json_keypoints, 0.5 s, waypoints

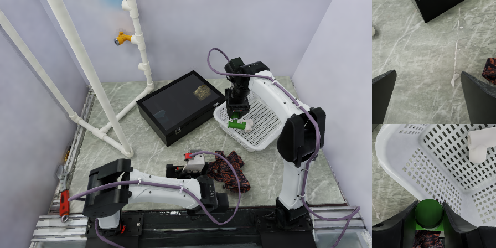R 379 -163 155, 24 1 -97, -1 -100 -2, 33. L 158 56 130, 91 20 -37, 13 -97 -21, 88. Camera -141 32 851, 57 0 -82, -2 -100 -2
{"right": {"points": [350.2, -164.5, 271.7, 379.2, -136.5, 155.6, 378.8, -189.1, 154.8]}, "left": {"points": [49.5, 32.3, 174.7, 165.1, 4.0, 118.6, 151.5, 108.4, 141.4]}}

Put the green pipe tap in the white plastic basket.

{"right": {"points": [441.5, -302.9, 211.1, 481.9, -286.6, 97.7, 480.1, -325.6, 98.1]}, "left": {"points": [49.5, 32.2, 174.8, 165.2, 3.6, 118.6, 151.5, 108.6, 141.6]}}
